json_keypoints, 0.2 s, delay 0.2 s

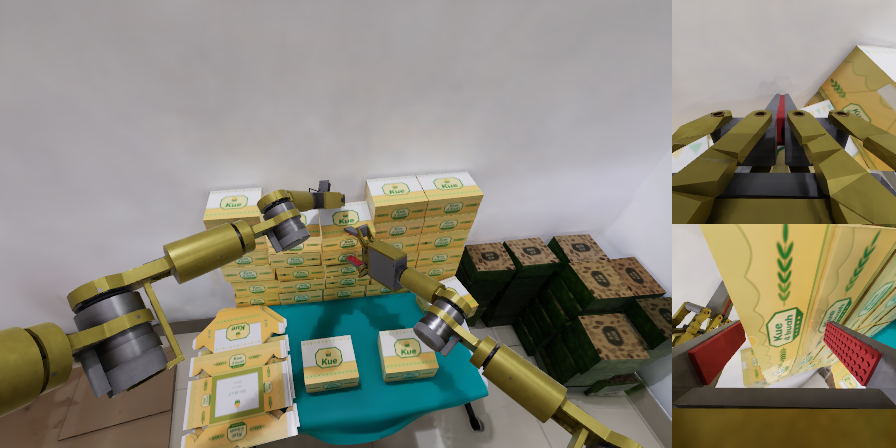R 661 -31 293, 75 59 -31, -34 -6 -94, 83. L 778 -9 349, 71 -38 -59, -26 -92 28, 0. Base. Camera 62 -2 953, 71 1 -70, 1 -100 0
{"right": {"points": [570.8, -101.0, 330.2, 678.2, -27.6, 341.2, 643.3, -33.9, 244.9]}, "left": {"points": [692.1, 36.2, 419.8, 774.9, -18.5, 351.6, 780.1, 0.0, 346.1]}, "base": [0.0, 0.0, 0.000]}

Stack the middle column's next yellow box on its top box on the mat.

{"right": {"points": [569.7, -100.9, 330.2, 676.9, -27.0, 340.1, 641.5, -34.5, 243.7]}, "left": {"points": [691.3, 35.0, 414.1, 774.0, -19.9, 346.0, 779.2, -1.5, 340.3]}}
